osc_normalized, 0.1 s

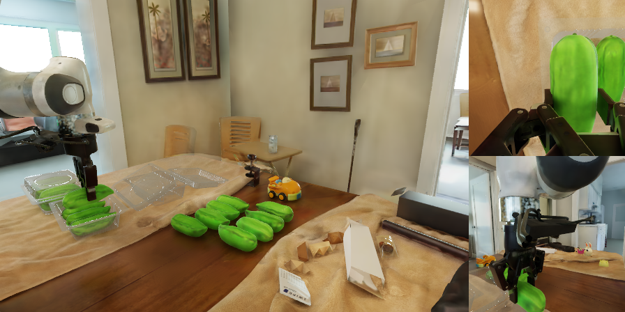R 394 368 133, 0 0 -100, 4 100 0, 49. Camera 201 -448 435, 64 72 -27, 75 -66 -2

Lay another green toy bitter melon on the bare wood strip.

[0.000, 0.000, 0.000, 0.000, 0.000, 0.000, 0.79]
